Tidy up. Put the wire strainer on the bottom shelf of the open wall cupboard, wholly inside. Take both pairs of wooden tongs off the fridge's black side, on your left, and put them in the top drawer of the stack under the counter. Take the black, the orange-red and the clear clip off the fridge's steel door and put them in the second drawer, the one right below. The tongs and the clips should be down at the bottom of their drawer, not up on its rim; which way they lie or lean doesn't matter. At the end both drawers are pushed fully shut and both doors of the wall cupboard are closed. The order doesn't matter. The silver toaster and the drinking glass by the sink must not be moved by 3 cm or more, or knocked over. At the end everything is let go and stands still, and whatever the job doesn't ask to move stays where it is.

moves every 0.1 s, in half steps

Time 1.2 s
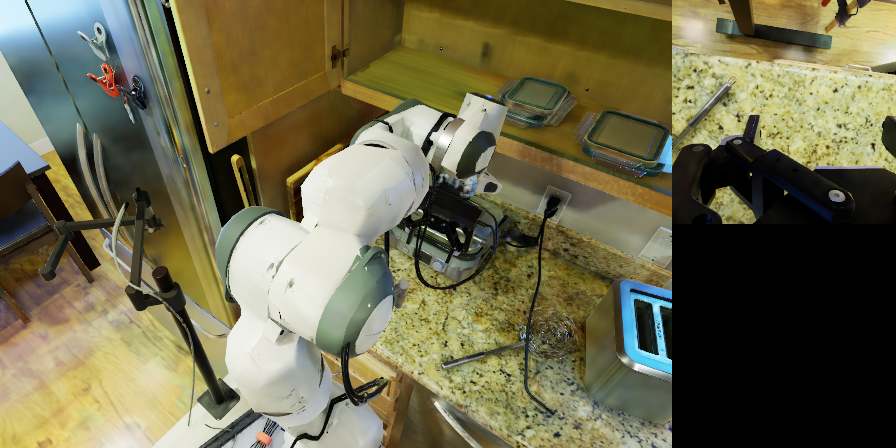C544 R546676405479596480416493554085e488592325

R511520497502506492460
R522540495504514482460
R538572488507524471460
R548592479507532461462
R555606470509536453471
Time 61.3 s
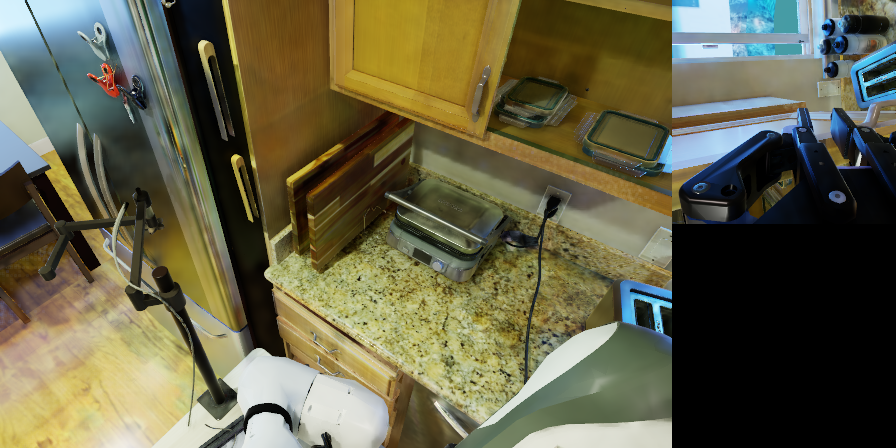C544 R614584304571541558469591473018e475633253

R373502591509476498500
R376502598509480498500
R380504605507484498500
R383506610507486498500
R388506615507488498500
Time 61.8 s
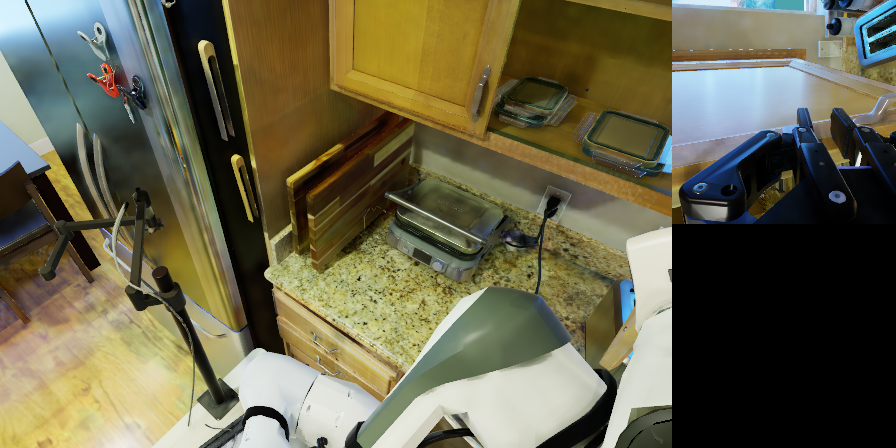C544 R594584321565541564472591471018e467638252

R394504616509490498500
R403500623509490498500
R410498626509492496500
R421498631509492496500
R427498635511492497500
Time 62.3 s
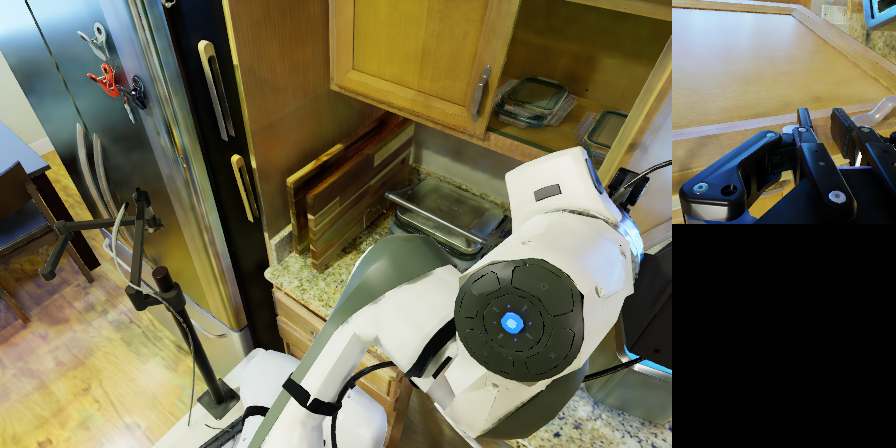C544 R578585344563541566473591469018e462638254

R436496639511494498500
R445496641509496498500e485462527
R456492648509496498500
R467492653506498499500
R479492655506498499500
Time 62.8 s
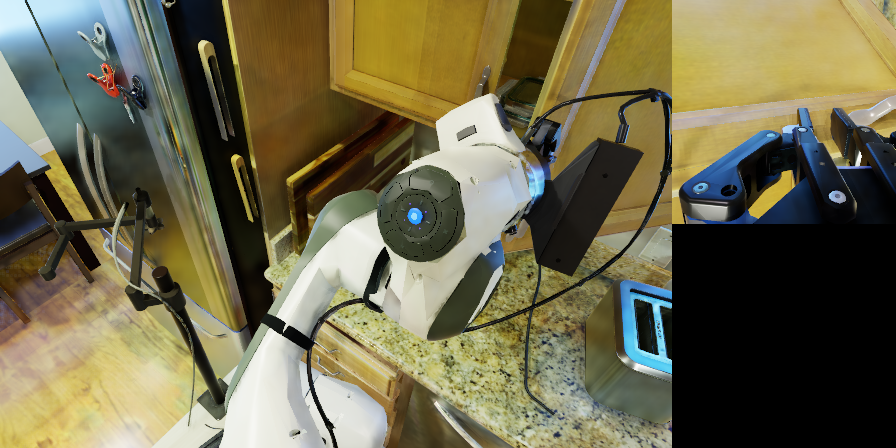C544 R567585370562540568474592470018e461632258

R489490658506498499500
R500488661506498499500
R508488662506500499500
R519486661506500501500
R528480659506500501500
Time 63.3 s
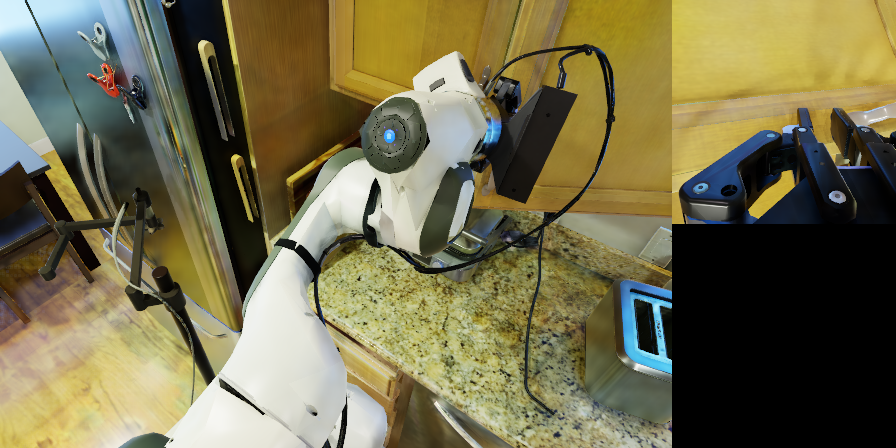C544 R566587399561540568475592469018e464616270

R538476649506500499500
R544472642508500500500
R549472631508500500500
R550470625506500499500
R551470615507500498500
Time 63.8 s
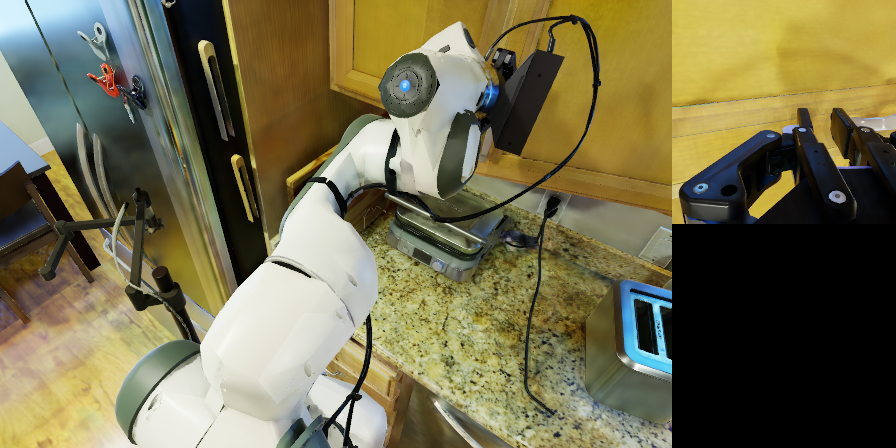C544 R572588424561541568474591469018e472602288

R550468609507500498500
R551468597509502498500
R551468588509502498500
R547468577509500498500
R543468570509500498500
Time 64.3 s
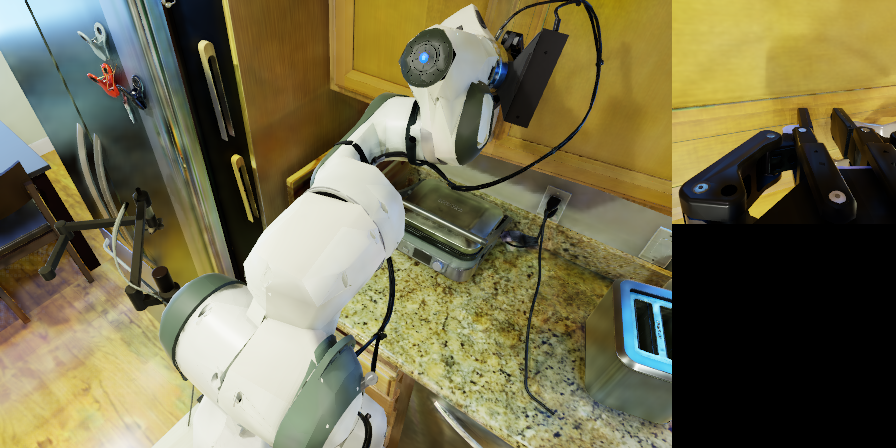C544 R580588439562541568474591469018e479595303

R537468558509500498500
R533468551509498498500
R525468535509498498500
R515468522509498498500
R507470512509498498500
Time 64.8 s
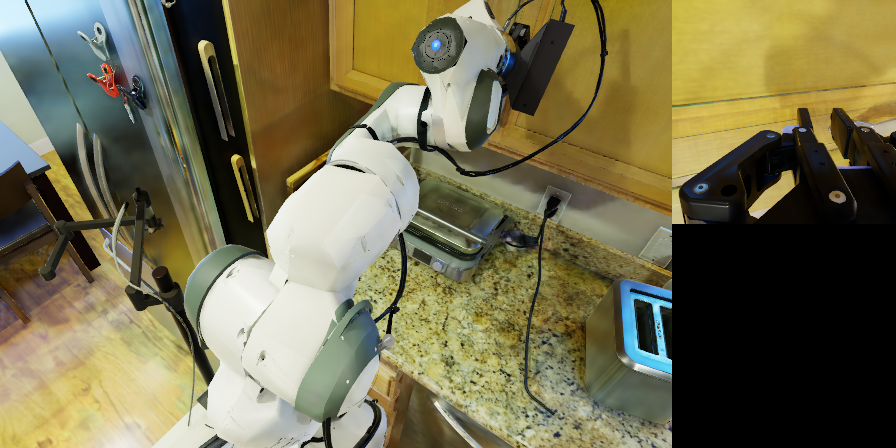C544 R585588447562541567473591469018e483593310

R505470505509498498500
R501472502509498498500
R501474502507498498500
R501478502505498497500
R502486500
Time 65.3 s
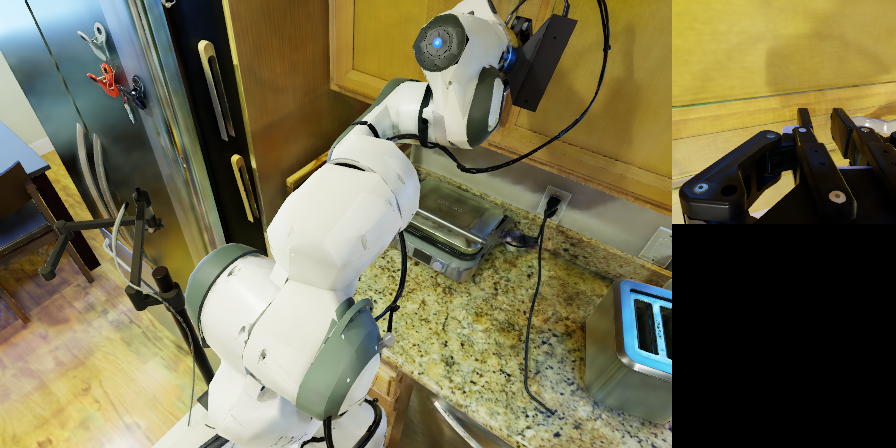C544 R585585447562538569474592472018e483593310

R502494500
hold
hold
hold
hold
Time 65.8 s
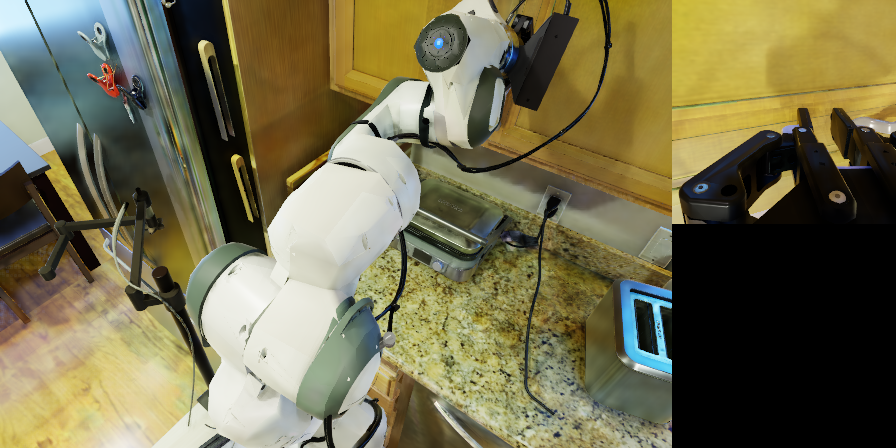C544 R585584447562538569475593472018e483593310

hold
hold
R485502484
R469506466500498502500
R457524455496494507500
R446544444491490512500
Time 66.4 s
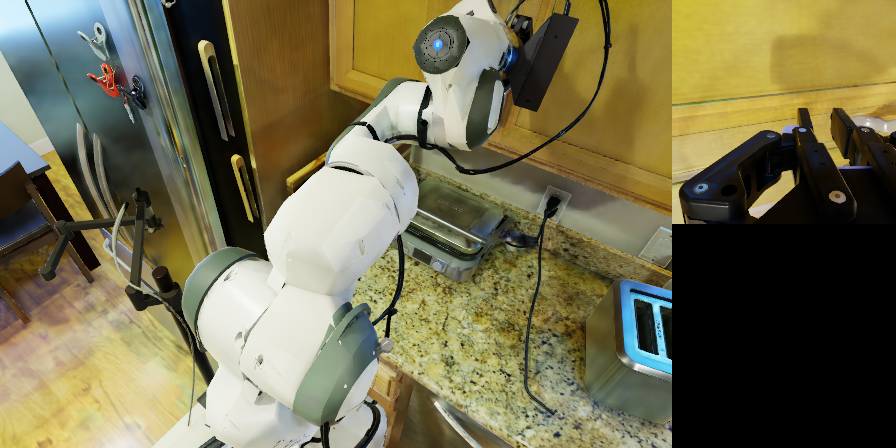C544 R584584445561538570475593472018e483593308

R451586455480480522500
R459616472472472530500
R471650493464462541500
R480672507460456546500
R475682517454456547500
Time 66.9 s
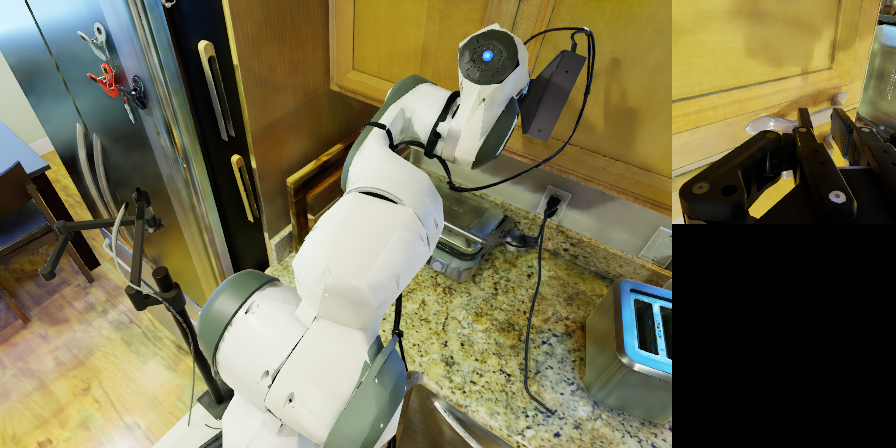C544 R580608442537561570464579450018e489594303

R472680522452460544500
R457672525446472534500
R447664524444482528500
R425656519439496514500
R415650512437506505500
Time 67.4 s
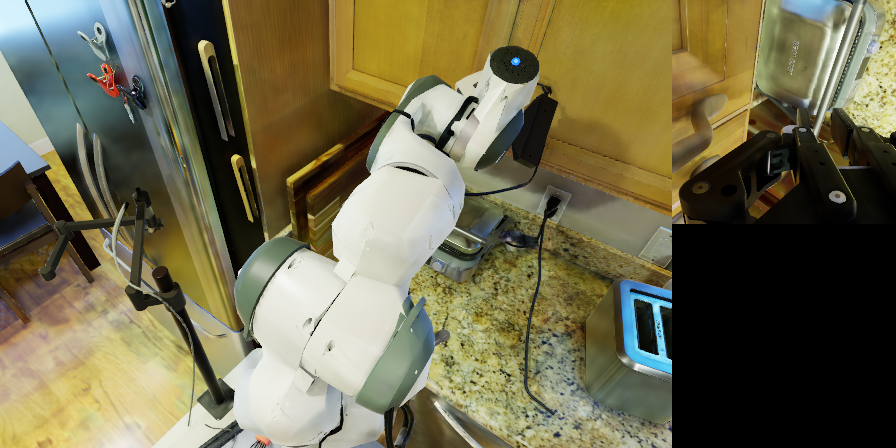C544 R572641445513586549461550423018e496593313

R402642499434520492500
R394634487434532482500
R393630474440536477500
R395628465447538473500
R402626454457536473500
